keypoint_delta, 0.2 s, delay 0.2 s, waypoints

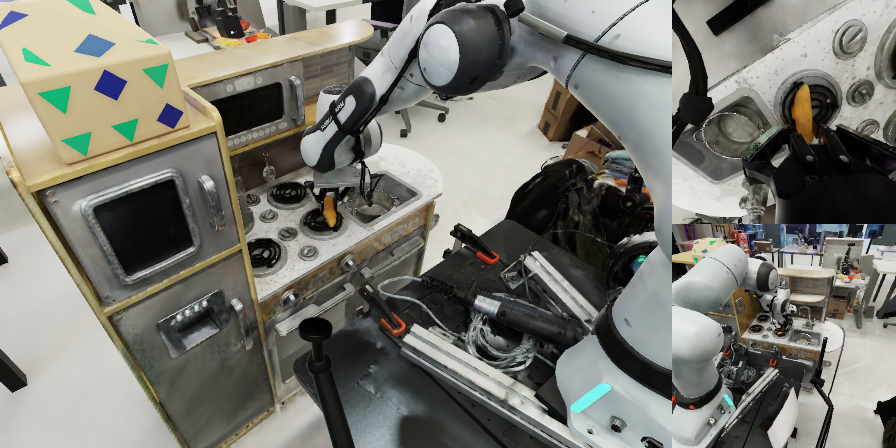R -21 693 873, -6 100 4, -98 -5 -19, 29. Camera 798, 0 65 76, 100 0 0

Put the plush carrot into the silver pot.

R536435529473499496528502507
